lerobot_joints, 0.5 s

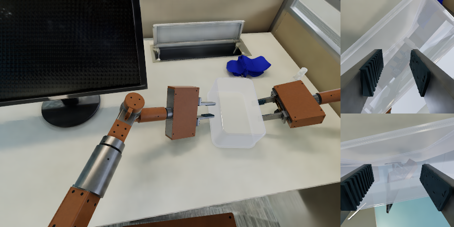R joints 133 -75 -68 -29 60 102 74, 538 -271 67, 8 93 -36, -99 13 10, 60. L joints -111 -110 105 -62 -55 55 -49, 555 -102 67, 23 -92 -32, 66 -10 75, 34. Camera 215 101 565, 56 -11 -82, -12 -99 5
{"right_j1.pos": 133.0, "right_j2.pos": -74.5, "right_j3.pos": -68.3, "right_j4.pos": -29.5, "right_j5.pos": 59.6, "right_j6.pos": 102.3, "right_j7.pos": 74.4, "right_grip.pos": 69, "left_j1.pos": -110.9, "left_j2.pos": -110.5, "left_j3.pos": 104.5, "left_j4.pos": -62.1, "left_j5.pos": -55.5, "left_j6.pos": 55.4, "left_j7.pos": -49.1, "left_grip.pos": 38}

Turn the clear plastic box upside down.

{"right_j1.pos": 133.7, "right_j2.pos": -74.3, "right_j3.pos": -68.7, "right_j4.pos": -27.3, "right_j5.pos": 58.8, "right_j6.pos": 101.8, "right_j7.pos": 75.1, "right_grip.pos": 68, "left_j1.pos": -111.2, "left_j2.pos": -110.7, "left_j3.pos": 105.0, "left_j4.pos": -61.5, "left_j5.pos": -53.6, "left_j6.pos": 55.2, "left_j7.pos": -52.3, "left_grip.pos": 37}
